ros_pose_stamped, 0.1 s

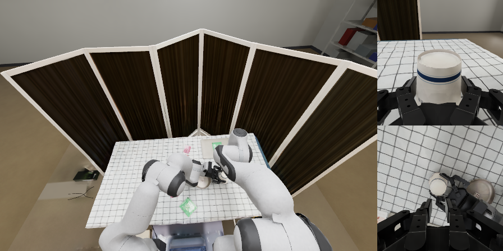R 442 -273 257, 0 0 -100, -37 93 0, 22. L 451 -276 42, -18 -95 -25, -98 17 5, 64. Camera -40 -45 1158, 68 3 -73, 2 -100 -3
right_pose: {position: {x: 0.4425, y: -0.2735, z: 0.2568}, orientation: {x: -0.191, y: 0.982, z: 0.000, w: 0.001}}
right_gripper: {position: 0.0222}
left_pose: {position: {x: 0.4514, y: -0.2757, z: 0.0417}, orientation: {x: 0.520, y: -0.597, z: 0.379, w: 0.479}}
left_gripper: {position: 0.0638}

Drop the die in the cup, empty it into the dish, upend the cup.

right_pose: {position: {x: 0.4425, y: -0.2735, z: 0.2569}, orientation: {x: -0.190, y: 0.982, z: -0.001, w: 0.001}}
right_gripper: {position: 0.0224}
left_pose: {position: {x: 0.4515, y: -0.2766, z: 0.0395}, orientation: {x: 0.517, y: -0.598, z: 0.381, w: 0.479}}
left_gripper: {position: 0.0656}
